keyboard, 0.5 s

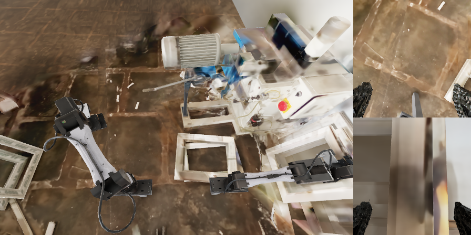R 982 917 262, 78 27 57, 31 -95 2, 93. L -381 673 340, -19 90 40, 90 0 44, 94. Camera 1375, 2 86 51, 100 -2 0

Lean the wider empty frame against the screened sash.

R> a86 f15 w10 i1 e1 j8
